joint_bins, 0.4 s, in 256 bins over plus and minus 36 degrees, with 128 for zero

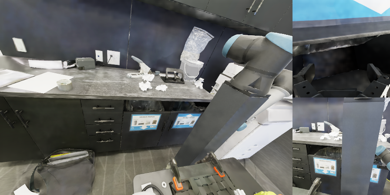R joints -267 15 108 -177 -25 62, 369 -193 -133, 89 30 -34, -25 95 18, 85. Camera -331 623 431, 80 -27 -53, -21 -96 18

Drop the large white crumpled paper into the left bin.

112 110 144 154 109 97 255
